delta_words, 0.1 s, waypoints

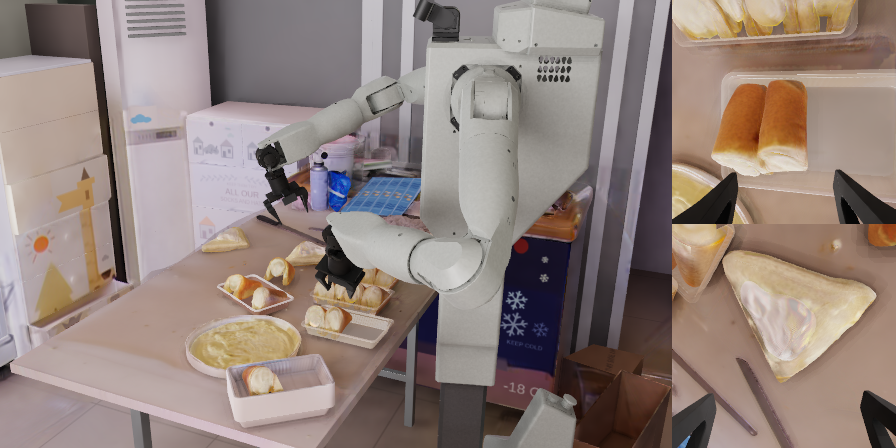R -134 754 2146, 35 93 10, -89 36 -28, 88. L 11 776 1646, 0 91 42, 88 20 -43, 59. Camera 903, 0 34 94, 100 0 0

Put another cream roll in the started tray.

R left 2 up 2 tipright 1 open 2 L right 2 down 29 away 24 tipaway 0 open 1
